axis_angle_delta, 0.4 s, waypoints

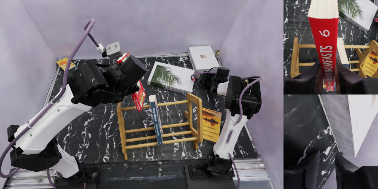R 534 -444 25, 85 3 -52, 51 -26 82, 24. L 242 40 364, 80 -10 -59, 10 -95 30, 17. Camera -119 4 830, 56 -1 -83, -4 -100 -2

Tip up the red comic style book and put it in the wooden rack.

right position: 0.6 -0.2 1.0; rotation: -0.22 -0.98 0.00 2.3; gripper: 2.4
left position: 0.1 -0.2 -0.6; rotation: 0.97 0.15 0.17 1.2; gripper: 0.3
